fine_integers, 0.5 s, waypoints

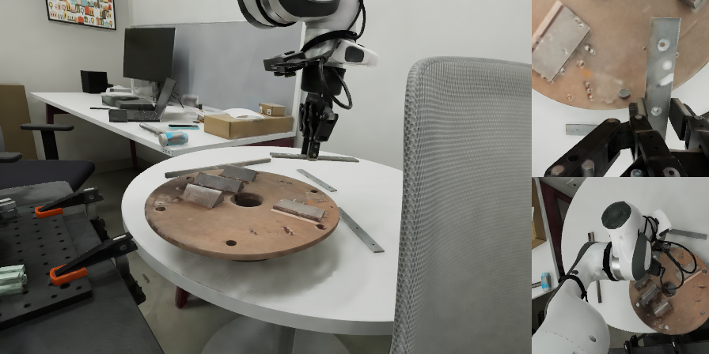R 562 -93 152, -4 2 -100, 37 93 0, 24. Camera 150 -499 298, 57 75 -34, 81 -58 9
56165,-9349,15168,-5856,-30443,-161,2379

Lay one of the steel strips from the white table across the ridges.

44629,-5379,18619,4385,-31094,-58,0
